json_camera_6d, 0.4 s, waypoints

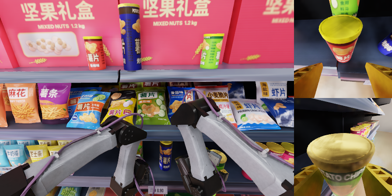R 299 300 609, 78 -10 62, 62 30 -73, 69. L -65 393 741, -3 17 99, 100 2 2, 92. Camera 385, -2 -91 -40
{"right": {"position": [0.299, 0.300, 0.609], "rotation": [0.117, -0.949, -0.291, 0.621, 0.299, -0.725], "gripper": 0.069}, "left": {"position": [-0.065, 0.393, 0.741], "rotation": [0.014, -0.986, 0.166, 1.000, 0.018, 0.023], "gripper": 0.092}}

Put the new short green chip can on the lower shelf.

{"right": {"position": [0.299, 0.300, 0.609], "rotation": [0.117, -0.949, -0.292, 0.620, 0.299, -0.725], "gripper": 0.058}, "left": {"position": [-0.060, 0.323, 0.633], "rotation": [0.009, -0.990, 0.141, 0.999, 0.016, 0.049], "gripper": 0.093}}
